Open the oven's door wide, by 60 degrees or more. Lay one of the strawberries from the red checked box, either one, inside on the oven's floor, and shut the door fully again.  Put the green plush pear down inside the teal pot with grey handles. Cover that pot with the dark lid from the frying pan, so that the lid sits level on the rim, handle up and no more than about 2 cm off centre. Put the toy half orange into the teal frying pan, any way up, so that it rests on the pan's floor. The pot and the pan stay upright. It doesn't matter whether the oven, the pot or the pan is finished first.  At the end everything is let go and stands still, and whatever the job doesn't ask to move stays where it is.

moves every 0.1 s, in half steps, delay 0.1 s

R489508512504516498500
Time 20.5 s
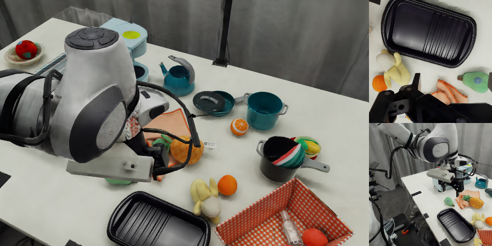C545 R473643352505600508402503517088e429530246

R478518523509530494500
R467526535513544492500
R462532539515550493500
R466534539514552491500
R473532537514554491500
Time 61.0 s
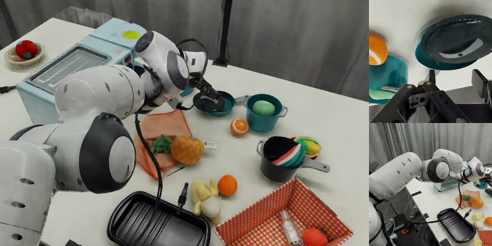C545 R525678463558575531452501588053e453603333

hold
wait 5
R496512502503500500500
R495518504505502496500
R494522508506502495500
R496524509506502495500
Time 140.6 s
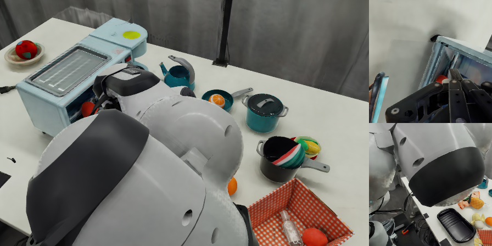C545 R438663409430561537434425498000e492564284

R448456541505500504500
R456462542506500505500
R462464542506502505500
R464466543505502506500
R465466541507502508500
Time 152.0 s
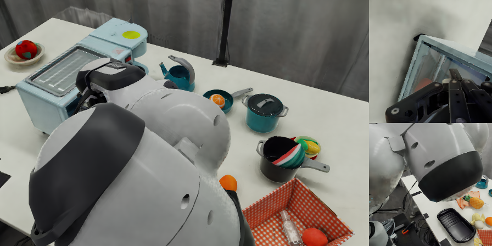C545 R430662413428559537436424497000e491566288

R480488537
R483488537503506502500
R485490537503506502500
R485492537503506502500
R487492538503506502500
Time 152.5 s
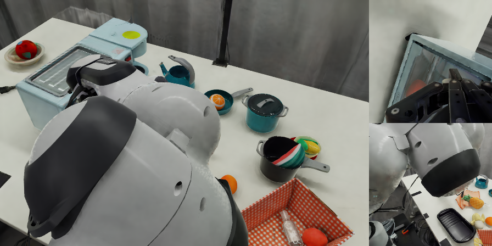C545 R425660415428559537436423496000e490566290

R488494536503506502500
R491494536503506502500
R492496534503506502500
R496496532503506502500
R500498530502506504500
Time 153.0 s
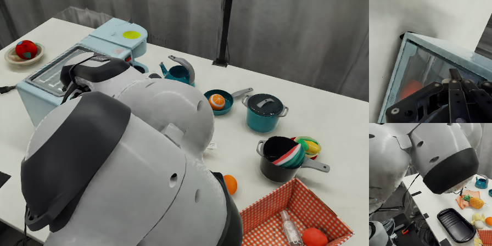C545 R422660416428559537436424496000e489566292

R503498530502506504500
R504498528502506504500
R505500526502506504500
R505500526503506502500
R505502524
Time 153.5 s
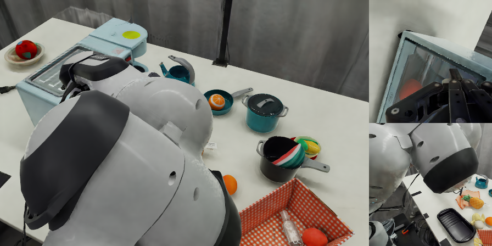C545 R422659418428558538436423497000e489566293

R501502518
R497502510
R495502506
R495500504
R493498502
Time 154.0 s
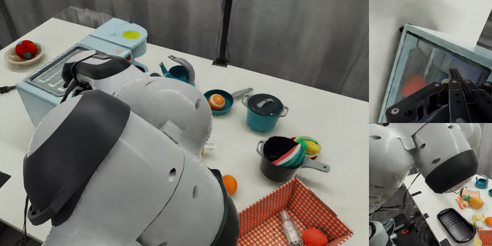C545 R423660420429558540436423498000e489567294

R494498501
R494498501
R493498500
R517482487
R539468474
R551460468
R559432457497498500540
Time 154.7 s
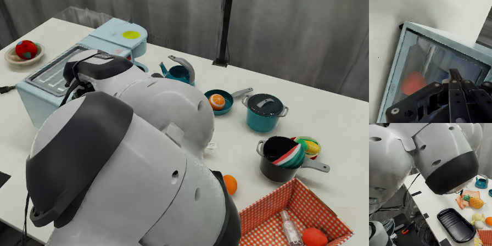C545 R425658420429557541437423497000e489567292

R560410450496496499540
R555390446495496496540
R549382444495496494540
R534420448492498491540
R520464453489498492540
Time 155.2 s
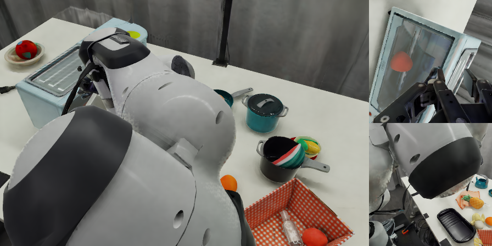C545 R434639418426552543440420493036e490561283

R511500458487500491540
R506514462488500493539
R506514465489500494529
R509512467489500494520
R509508472492500494510
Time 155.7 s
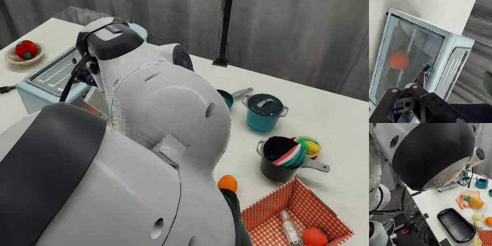C545 R434636416427554541439421494083e488557279

R508504479495500494500
R504500488496500495500
R501498496
hold
R498498503
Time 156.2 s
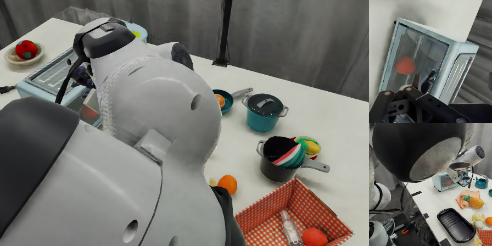C545 R436637412429558539436423497089e486554277

R498498503
R499498504
R499498504
R499498504
R499498504
R499498504
R499498504
R499498504
R499498504
R499498504
R499498504
R500498503
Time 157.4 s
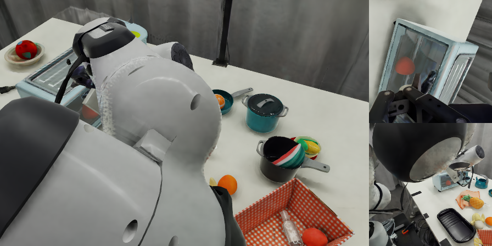C545 R436637412428558539436423498089e486554277

hold
hold
hold
hold
hold
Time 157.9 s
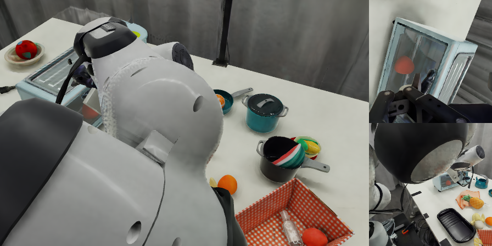C545 R436637413428557540437422497089e486554277

hold
hold
hold
hold
hold
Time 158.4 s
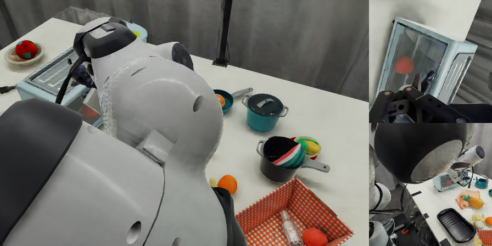C545 R436637413428557540437423497089e486554277

hold
hold
hold
hold
hold
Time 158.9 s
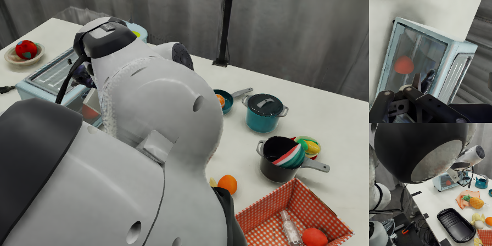C545 R436637413428557540437423497089e486554277

done
